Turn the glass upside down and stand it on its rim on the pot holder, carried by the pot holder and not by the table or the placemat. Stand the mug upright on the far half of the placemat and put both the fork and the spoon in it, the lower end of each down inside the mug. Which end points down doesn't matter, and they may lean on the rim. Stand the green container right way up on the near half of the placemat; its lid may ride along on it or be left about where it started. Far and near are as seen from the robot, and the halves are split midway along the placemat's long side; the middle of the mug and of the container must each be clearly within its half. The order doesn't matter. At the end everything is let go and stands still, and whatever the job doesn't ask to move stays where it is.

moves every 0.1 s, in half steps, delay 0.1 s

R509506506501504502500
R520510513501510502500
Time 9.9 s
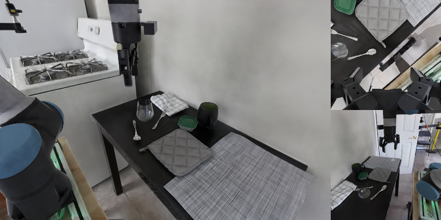C533 R476556367501600500495500400085

R549526533503524505493
R576540549505538508493
R610560573506556513485
R636574589505570516485
R657586602506580520483
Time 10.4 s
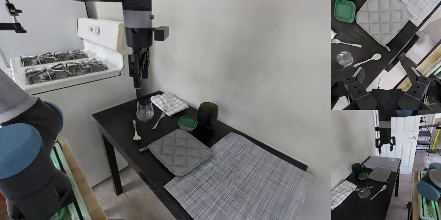C533 R487561373498600502477502403078

R666592610504586521484
R674596615503588524484
R675600617503590524484
R678600617500590526485
R678602617498590527485
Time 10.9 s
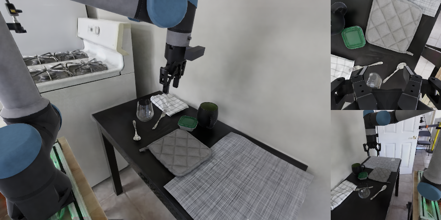C533 R510573388489599507440499420058

R678602617497590528488
R676602618495590529489
R663594608494584528494
R648588600493576526500
R616570578494560520500
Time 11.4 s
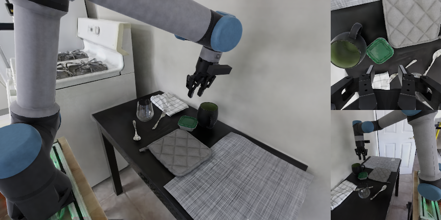C533 R539588407480597513410487459043

R586556562495546518500
R553538540496528512500
R529524524498516508500
R513516513499508506500
R504510507
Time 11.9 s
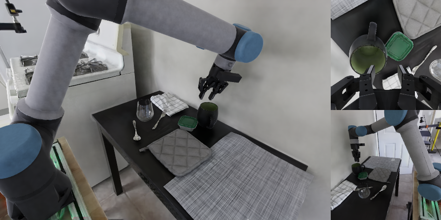C533 R550594414476596516405480477042

R499508503
R497506502
R497506502
R498504501
hold
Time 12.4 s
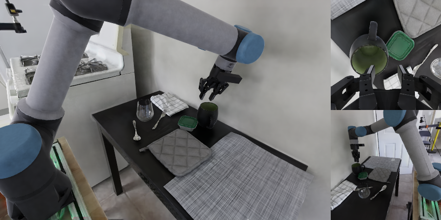C533 R550595414475596516405479478042

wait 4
R496510498
R493524497
R486554497
R479582497
R477596501
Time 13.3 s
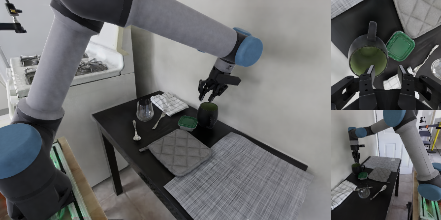C533 R549599414475596516405479478042

R474602504
R475586506
R480570506
R484548505
R489532502
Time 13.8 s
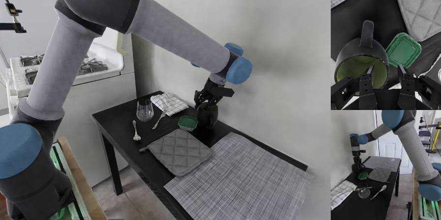C533 R546611415475596516405479478042

R494520502500500500460
R496514500500500500460
R496510500500500500460
R496506500
R497504499500500500473
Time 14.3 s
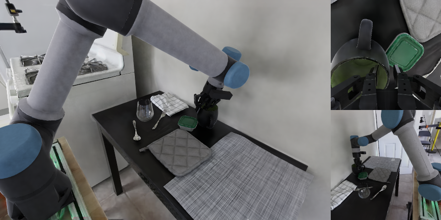C533 R546613415475596516405479478020

R497502499500502500488
R496496498500500500493
R496496498500500500493
R498486497500500500493
R499474498
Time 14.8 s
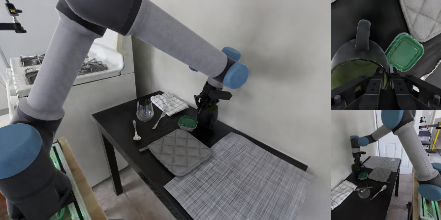C533 R546613415476596516405479478008

R499446498
R499420498
R502414499
R504416500
R504434500
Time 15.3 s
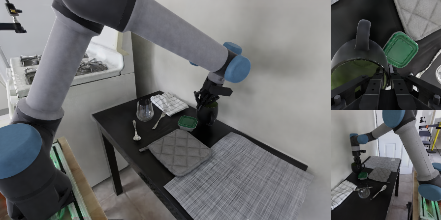C533 R545606415475595515405478478008

R506452501
R506466501
R506474501
R506478501
R506480501
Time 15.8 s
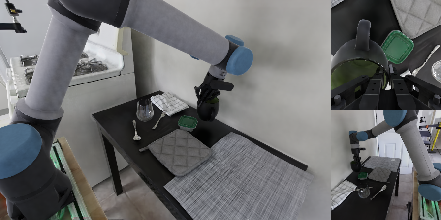C533 R545603415474595515405478478008

R506482501
R504488500
R502492499
hold
hold
